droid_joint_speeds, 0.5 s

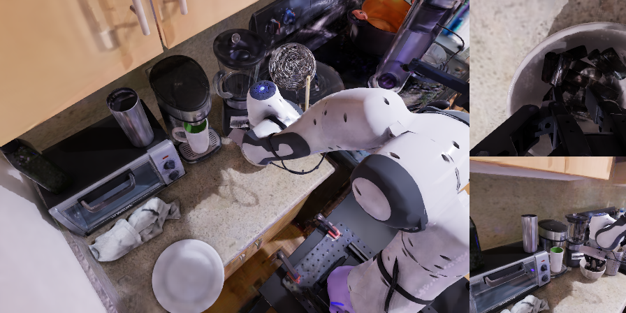R joints -7 13 -6 -133 -9 145 82, 504 -131 64, -4 -10 -99, 100 3 -4, 30. Camera 202 303 1006, 33 -32 -89, -70 -72 0

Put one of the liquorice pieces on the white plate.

[-0.01, 0.00, 0.01, 0.00, -0.02, 0.00, 0.01, 0.66]
